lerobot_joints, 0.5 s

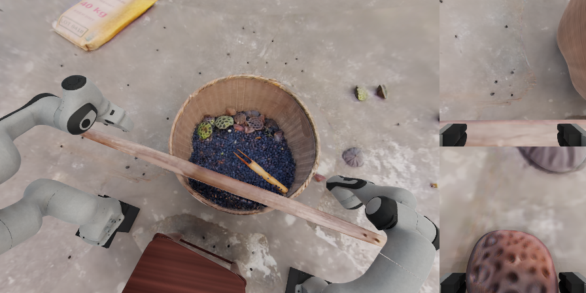R joints -15 71 5 -99 21 188 1, 606 -666 33, 32 -5 -95, 14 -98 10, 78. L joints -1 -38 0 -158 1 121 44, 337 517 513, 2 1 -100, -1 -100 -1, 78. Camera 67 -46 1310, 38 13 -92, 33 -94 0
{"right_j1.pos": -14.9, "right_j2.pos": 70.9, "right_j3.pos": 4.9, "right_j4.pos": -98.5, "right_j5.pos": 20.6, "right_j6.pos": 188.5, "right_j7.pos": 0.7, "right_grip.pos": 100, "left_j1.pos": -0.5, "left_j2.pos": -37.8, "left_j3.pos": -0.2, "left_j4.pos": -157.6, "left_j5.pos": 0.9, "left_j6.pos": 120.8, "left_j7.pos": 44.2, "left_grip.pos": 100}

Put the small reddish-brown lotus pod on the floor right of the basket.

{"right_j1.pos": -18.1, "right_j2.pos": 67.9, "right_j3.pos": 7.0, "right_j4.pos": -105.0, "right_j5.pos": 19.8, "right_j6.pos": 192.1, "right_j7.pos": -0.8, "right_grip.pos": 100, "left_j1.pos": -0.5, "left_j2.pos": -37.8, "left_j3.pos": -0.2, "left_j4.pos": -157.6, "left_j5.pos": 0.9, "left_j6.pos": 120.8, "left_j7.pos": 44.2, "left_grip.pos": 100}
